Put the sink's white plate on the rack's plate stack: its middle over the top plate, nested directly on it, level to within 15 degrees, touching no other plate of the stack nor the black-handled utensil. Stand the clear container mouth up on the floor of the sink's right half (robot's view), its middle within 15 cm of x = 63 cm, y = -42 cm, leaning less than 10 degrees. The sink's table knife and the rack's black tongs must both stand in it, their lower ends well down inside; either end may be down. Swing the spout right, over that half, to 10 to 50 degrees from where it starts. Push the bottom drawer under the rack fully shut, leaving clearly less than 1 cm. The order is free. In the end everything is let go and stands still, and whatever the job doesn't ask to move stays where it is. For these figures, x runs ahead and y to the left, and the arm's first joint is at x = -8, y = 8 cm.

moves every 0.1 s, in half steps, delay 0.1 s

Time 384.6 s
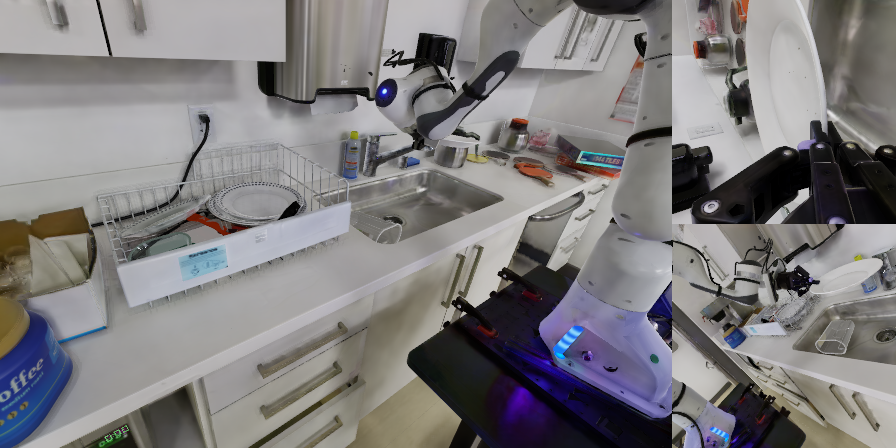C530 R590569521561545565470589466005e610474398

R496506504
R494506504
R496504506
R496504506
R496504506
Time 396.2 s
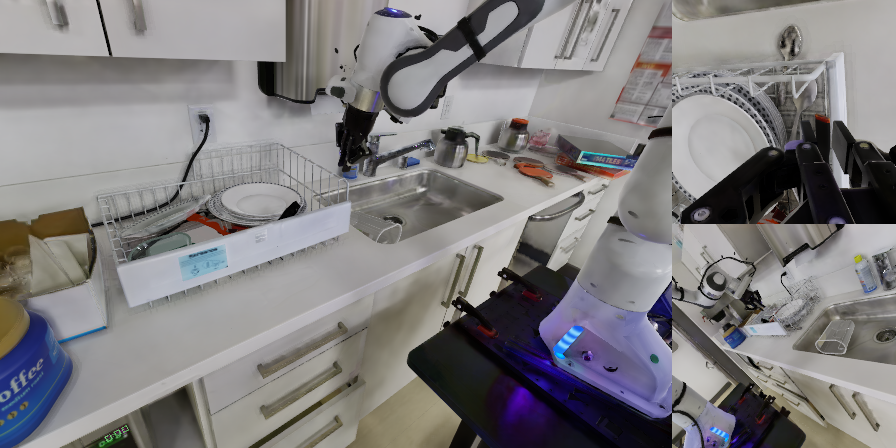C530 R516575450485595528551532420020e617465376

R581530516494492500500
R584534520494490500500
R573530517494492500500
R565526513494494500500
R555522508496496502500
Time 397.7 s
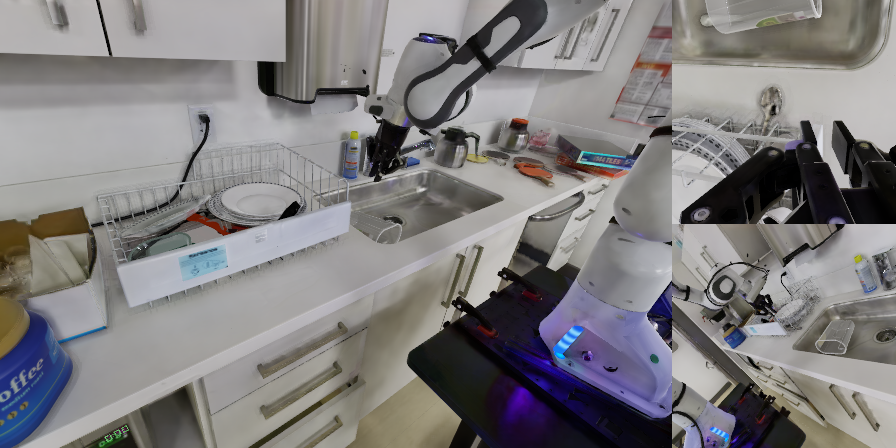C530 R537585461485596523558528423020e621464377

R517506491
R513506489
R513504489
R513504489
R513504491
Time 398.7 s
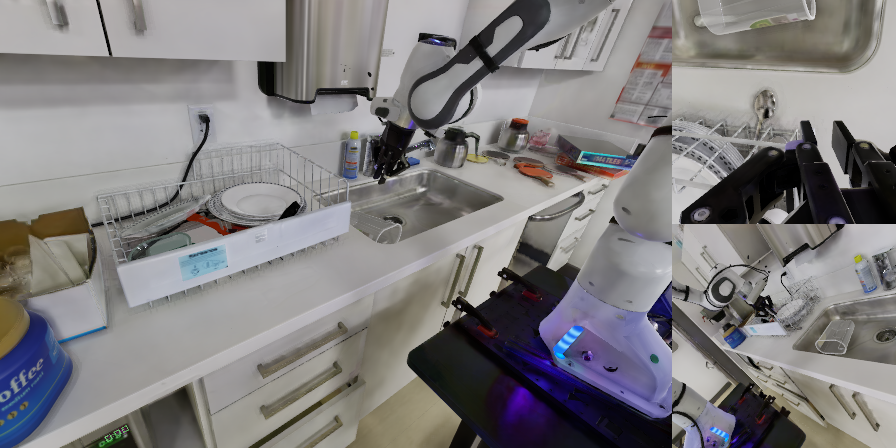C530 R539585460483596522558528423020e622464376

hold
hold
hold
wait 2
R503510510e495502510
R510534529502496500500e484508529
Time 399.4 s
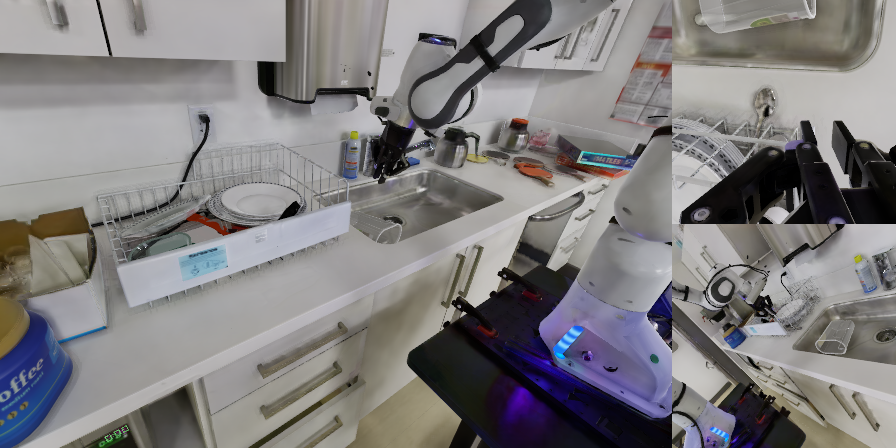C530 R539585460483596522558528423020e622464376

R522568557504488502500e472518560
R534608584508482503500e461532601
R548642605508478505500e464550641
R558662614511476511500e481570674
R562666614511476517500e508588694
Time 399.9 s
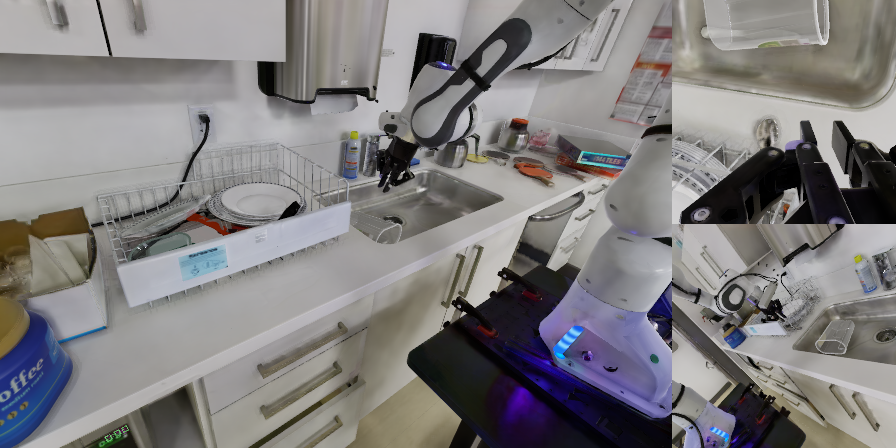C530 R547598471480595525563532429020e619468387

R560654606516478523500e543602697
R553630596518482529500e574612685
R543600589522488532500e598616663
R534568584523494534500e608612634
R522542575522498530500e604600603
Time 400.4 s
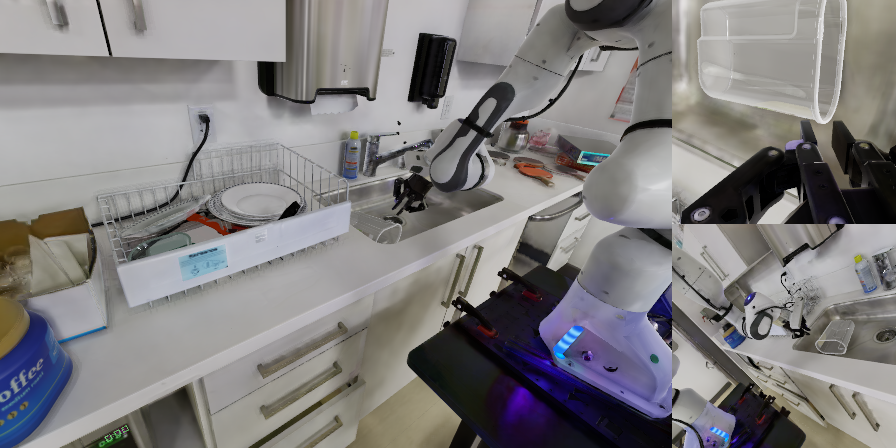C530 R563623488466588533565547441020e626482416

R510522559518500525500e583578572
R495510542511502517500e553554544
R482500527507500512500
R475492520503500508500
R477490516502500506500
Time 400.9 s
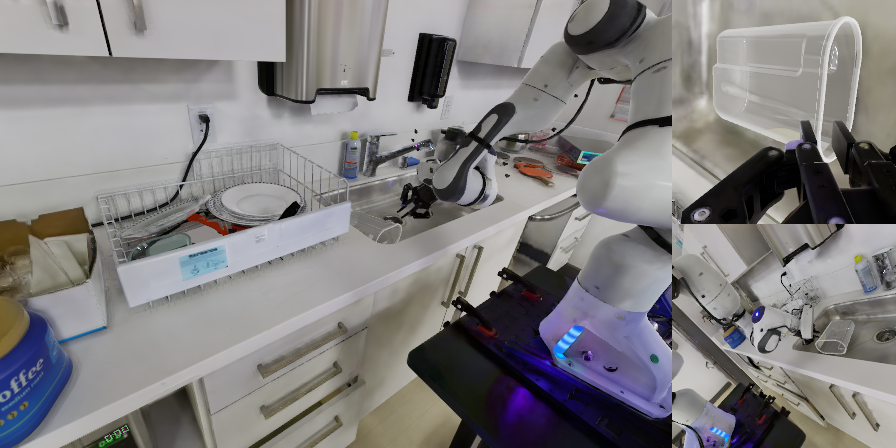C530 R568628494458581540560558445020e638493427

R481492515
R485494513
R489496511
R493500509
R498502504
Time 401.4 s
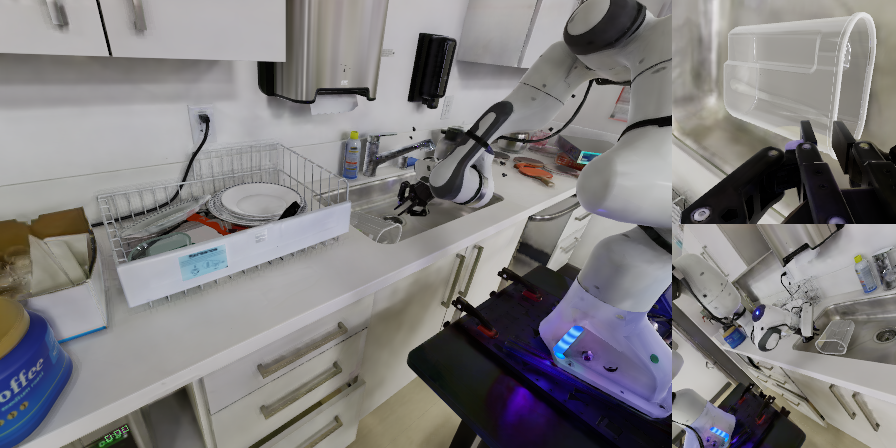C530 R565626496456580541559560446020e638493427

hold
hold
hold
hold
hold
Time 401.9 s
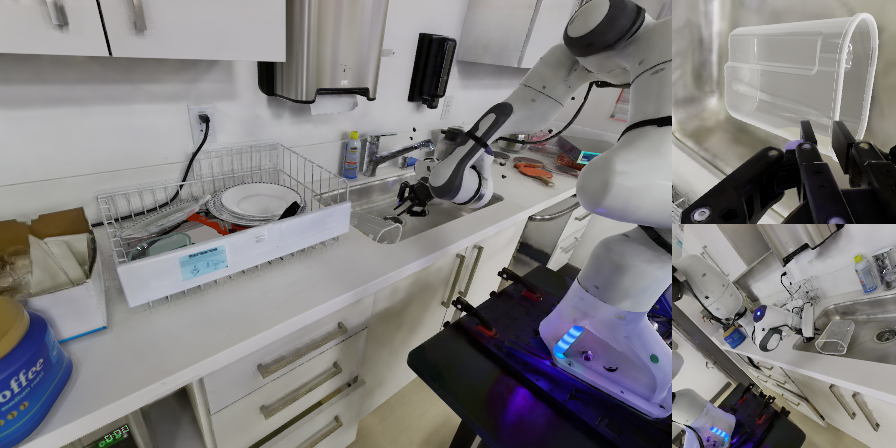C530 R565627496456580541559560446020e638495428

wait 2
R492526507500500500539
R483554515500500500539
R479570520500500500536
R474586526500500500527
R472588528500502500518
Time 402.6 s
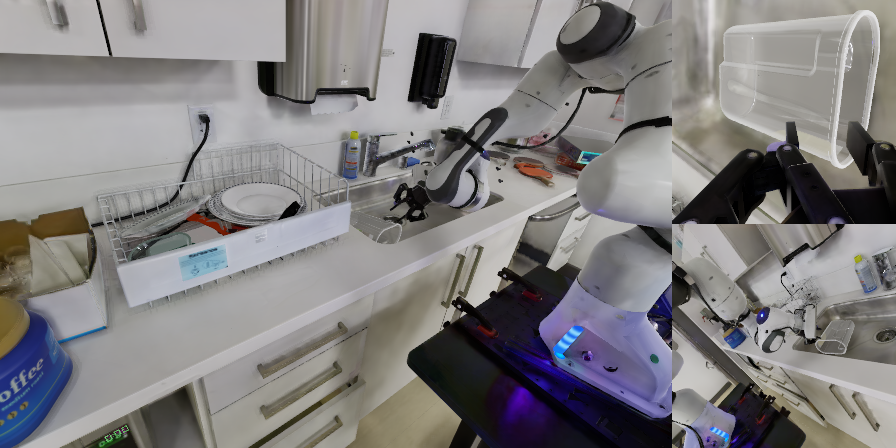C530 R564632497455580540559560446046e637499431

R474582530502502500508
R480560526
R482548525
R484540523
R486534523
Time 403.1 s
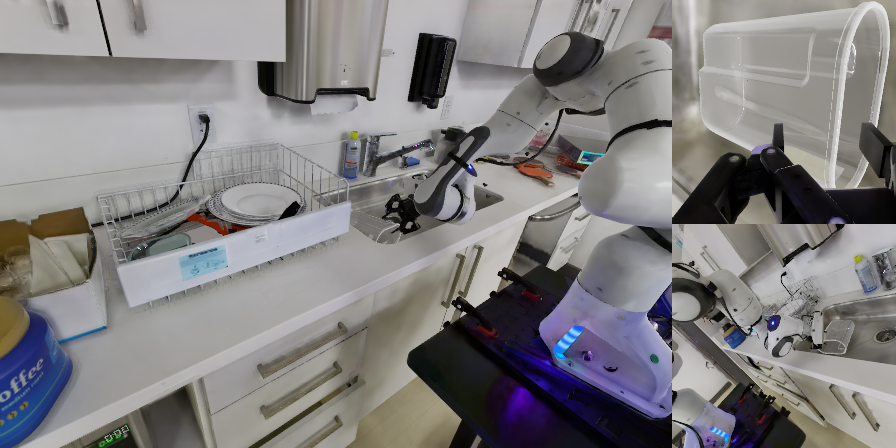C530 R559644501455579540558561445059e634510437

R489530517
R491526515
R493526513
R493524513
R493526513
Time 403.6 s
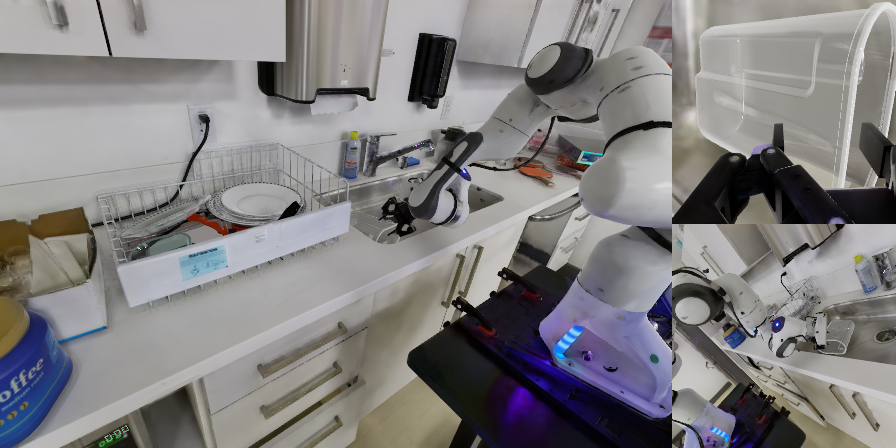C530 R557647503455579541558561446059e632515439

R491526511
R495522508
R496516506
R498512504
R500510502
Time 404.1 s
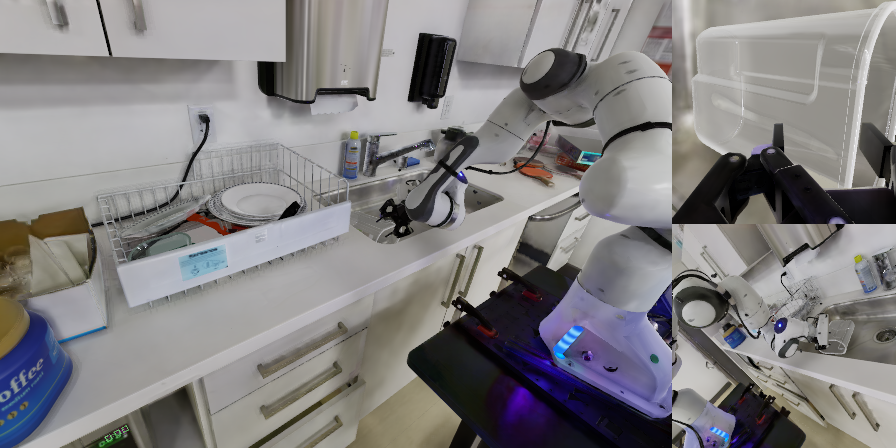C530 R556649504455579541557561446059e631517440

R502508502
R502508500
R500508500
R500506500
hold
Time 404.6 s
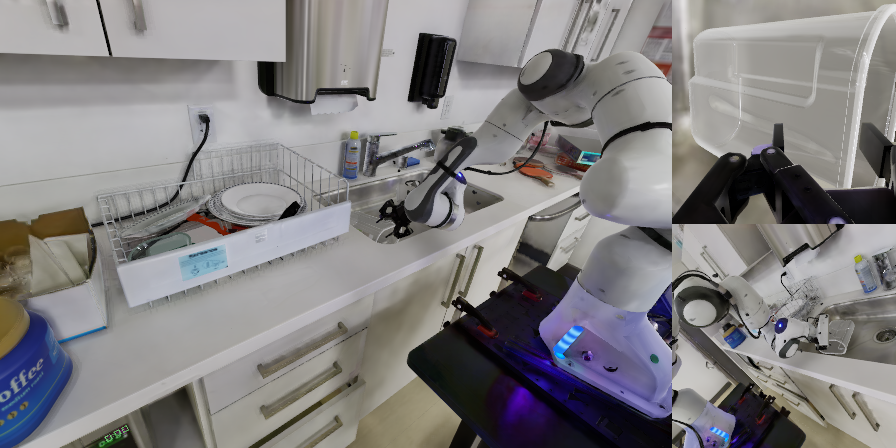C530 R556650505455579541558561446059e630517440

hold
hold
hold
R502498500498500500460
R500496500498500500460
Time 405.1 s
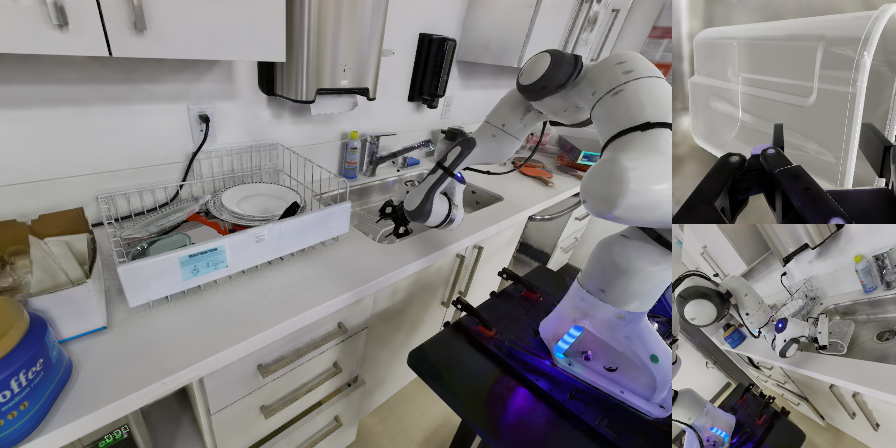C530 R556650505456579542558561446058e629517440

R500496500498500498460
R504502494496500498460
R503506490494500498460
R501504488494500498460
R495492492492500499460
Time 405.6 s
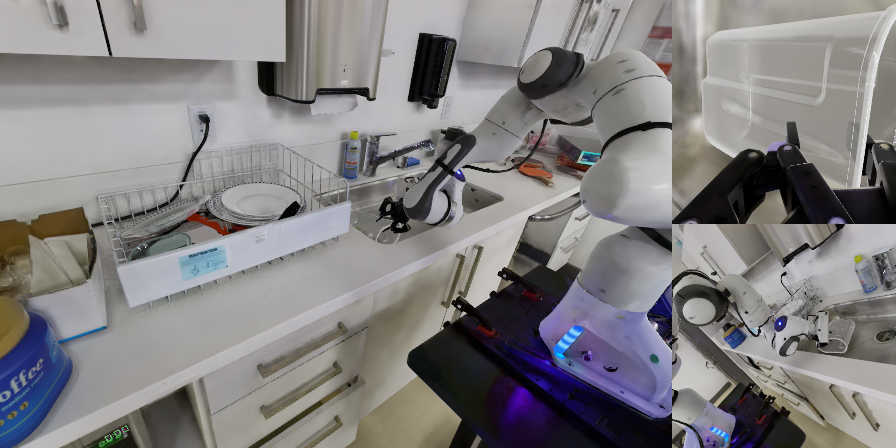C530 R555647507455578543558562447041e629516439

R490480497492500499460
R484470499492500499490
R478464502490498497463
R472462502490498497466
R468460504490498497469
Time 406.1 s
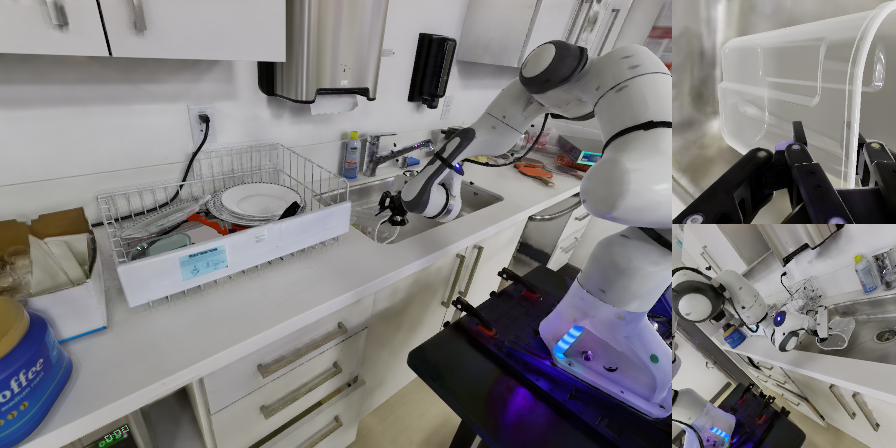C530 R553642511455577545557563448030e628513438

R463460509490498497472
R459462511490498497475
R453462517490498497477
R449464522488498497480
R446470528488498497484
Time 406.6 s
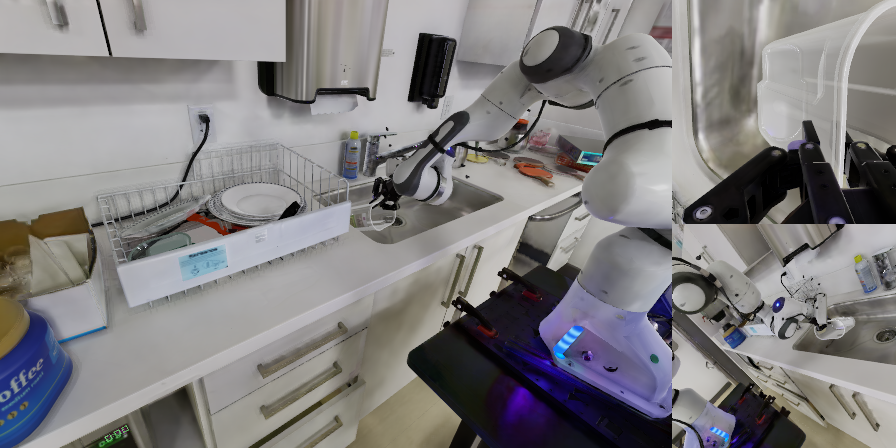C530 R544630518455577544557563448014e623507435

R442472536490498497487
R458488525490498495492
R474464526492500497500
R479424536
R514392525
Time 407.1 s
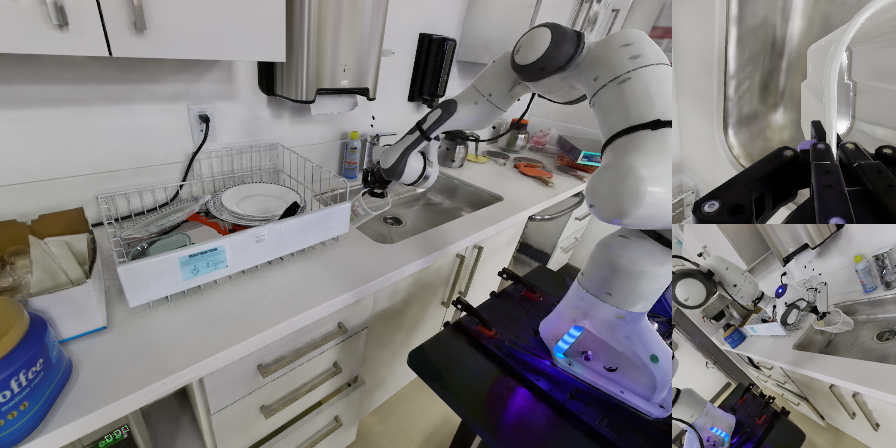C530 R536625524455579542559561447004e618505433

R547368511
R579362488494502498496
R604364468494502496496
R587406460494500496496
R561446455496498494496
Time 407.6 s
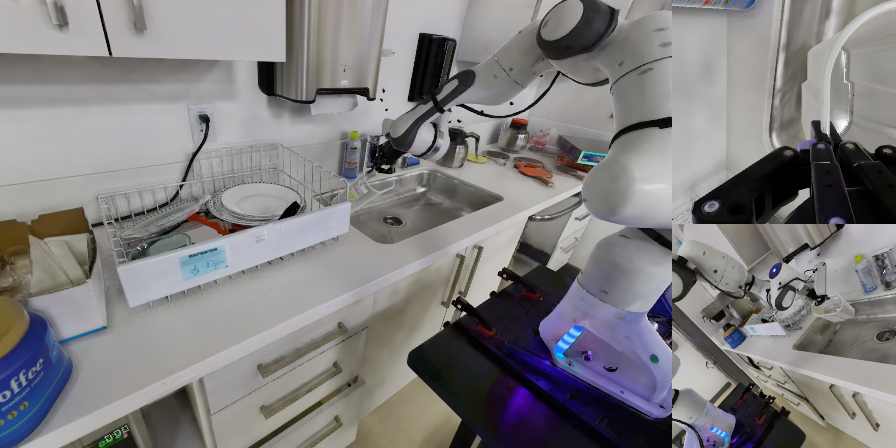C530 R543603530455578543556563446004e624495428

R531480456496496494496
R511496461496496496496
R506498469496496496496
R508494477
R509490483
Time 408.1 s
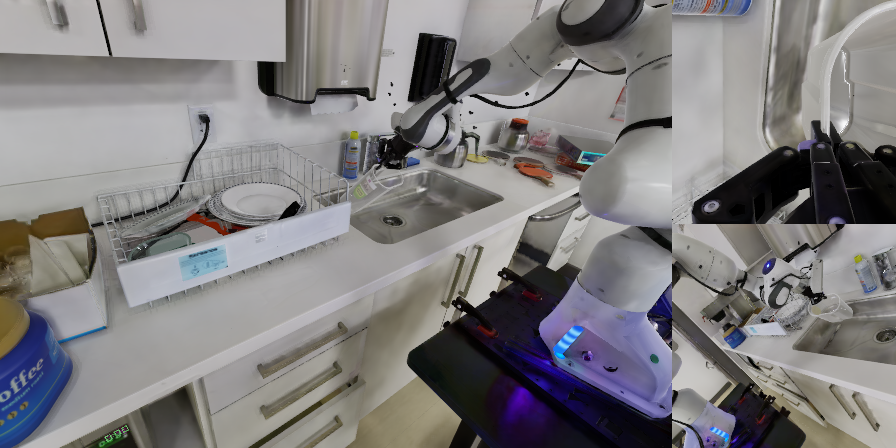C530 R547600526456579541557561445004e628489423

R509488489
R508490493
R504494498
hold
R498504502
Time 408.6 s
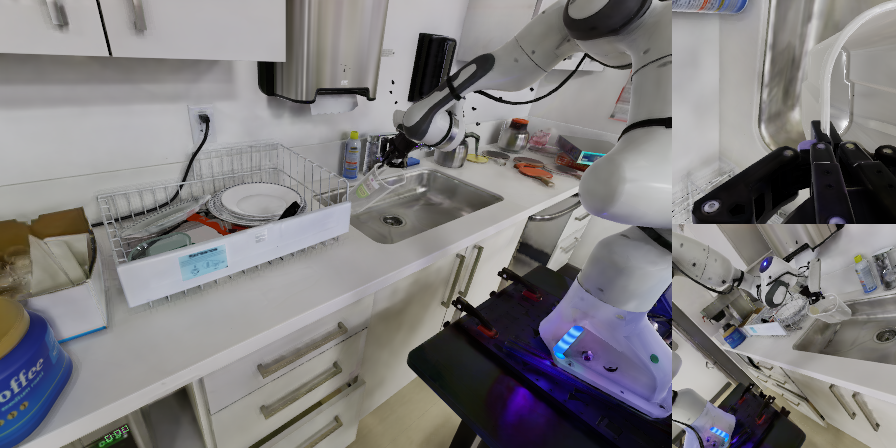C530 R549598524456580541559560445004e629487422

R496504502
R496504504
R496502504
R496502504
R496502504
R496502504
R496502504
R501506510e501508508
R516514529498498496496e501516514
R542526555495498490496e502526524
R575540587491496483496e501540536
R607552613488494475496e499554546
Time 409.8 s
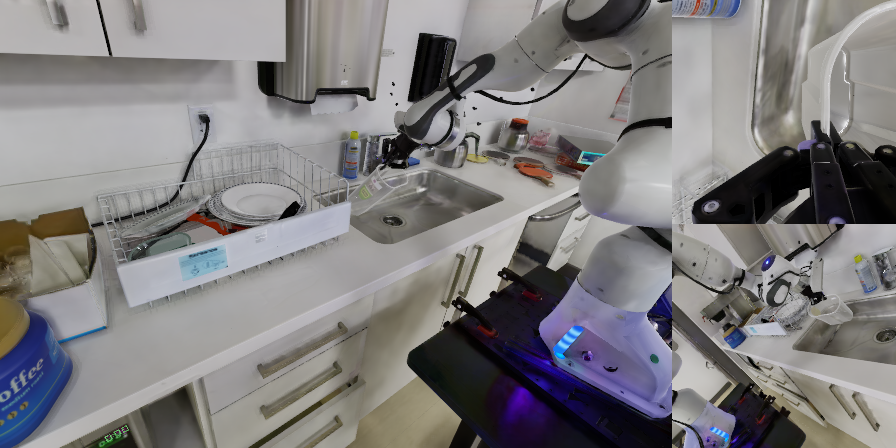C530 R553600527458582538561557444004e629488423

R631562625486492469496e496568554
R656568629483490463496e492580559
R673566624481488457496e488588561
R687558613479486453496e486594561
R690546598478486449496e484596557
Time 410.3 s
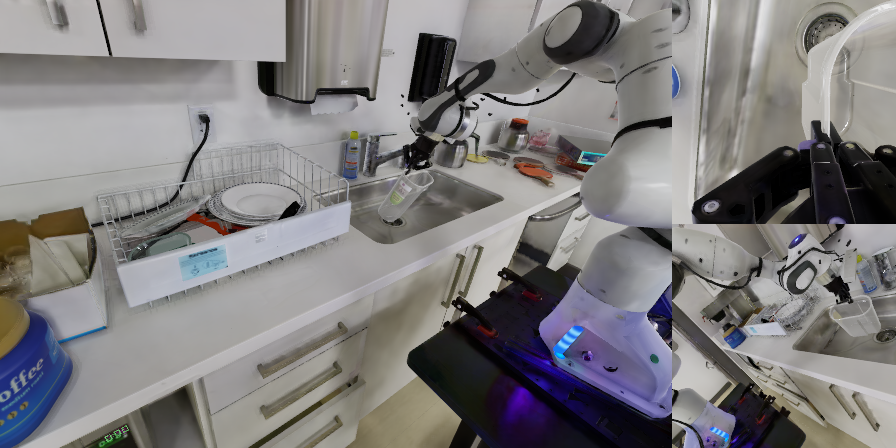C530 R582610545475594525573535441004e630496429

R685530583478488449496e482594551
R667516566480490451496e481590545
R644504552483490455496e481582538
R613498540487492461496e482570531
R576498530492494471496e484556523
